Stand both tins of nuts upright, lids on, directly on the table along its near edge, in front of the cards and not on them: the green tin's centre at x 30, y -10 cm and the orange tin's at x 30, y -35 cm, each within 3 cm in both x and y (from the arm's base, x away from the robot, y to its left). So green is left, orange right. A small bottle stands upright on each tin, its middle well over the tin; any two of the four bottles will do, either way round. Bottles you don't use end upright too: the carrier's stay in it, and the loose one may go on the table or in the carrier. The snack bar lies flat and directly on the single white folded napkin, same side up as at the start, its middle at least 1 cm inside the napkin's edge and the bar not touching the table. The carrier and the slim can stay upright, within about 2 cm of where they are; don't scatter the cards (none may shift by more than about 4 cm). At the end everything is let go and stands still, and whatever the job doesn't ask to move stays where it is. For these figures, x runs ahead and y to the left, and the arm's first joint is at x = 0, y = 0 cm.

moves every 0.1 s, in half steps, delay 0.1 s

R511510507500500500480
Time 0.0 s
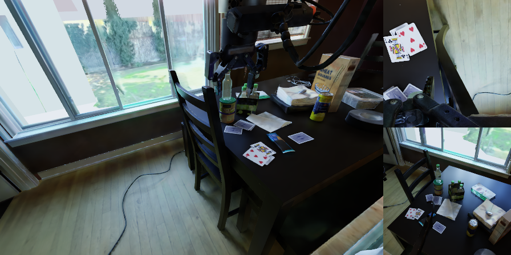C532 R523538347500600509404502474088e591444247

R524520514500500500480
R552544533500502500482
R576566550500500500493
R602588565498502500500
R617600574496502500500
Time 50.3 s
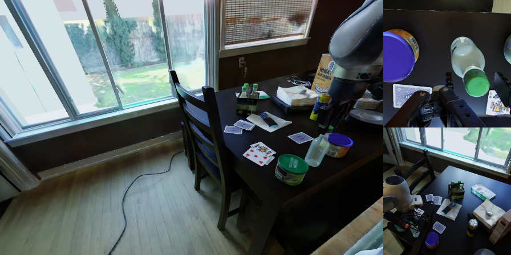C532 R603579355500600501410500457050e592442261

hold
R500500498498500500460
R500500498498500500460
R500500498498500500460
R500500498498500500463
R500500498498500500473
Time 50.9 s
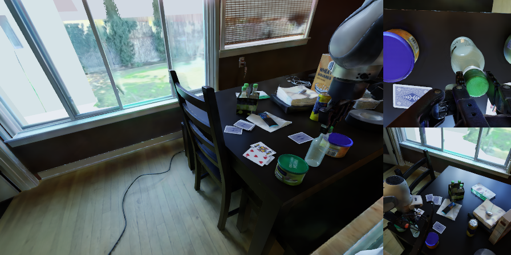C532 R603579355500600501410500457027e592442262

R500500498498500500474
R500500498498500500474
R500500496498500500474
hold
hold
hold
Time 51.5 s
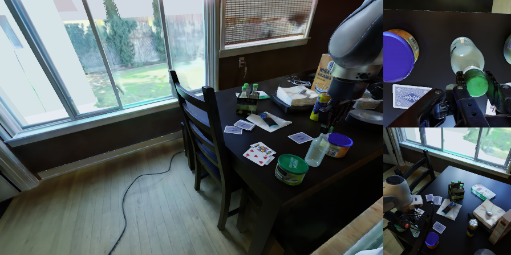C532 R603579355500600500410500457026e592442262

hold
R500486498
R500474498
R492446497502492500490
R484418498504482502490
R469404491506460501490
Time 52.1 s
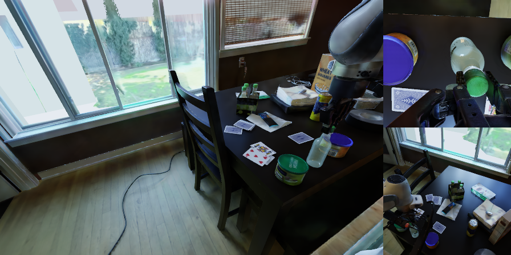C532 R603577354500600497410499456026e592442260

R456402485508440501490
R445414476508428501490
R438426470508422501490
R434438467506418501490
R434444463506418503490
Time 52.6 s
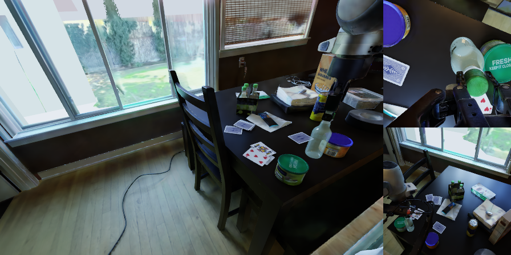C532 R595563351500600497433498426026e596445246

R434446463506418503490
R436448463508418503490
R432450463508426503490
R427454460508434503490
R436484465508456503490
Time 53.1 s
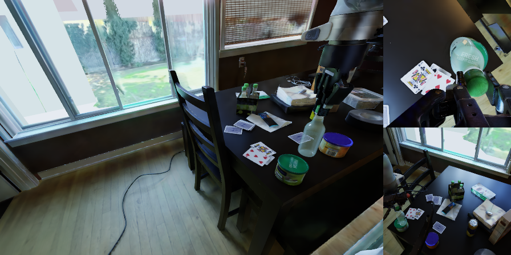C532 R583555345500600496476496403026e602449236

R444514470508474501490
R466536480508486501490
R479548490508492501490
R486534503510496503490
R491520509510498503490
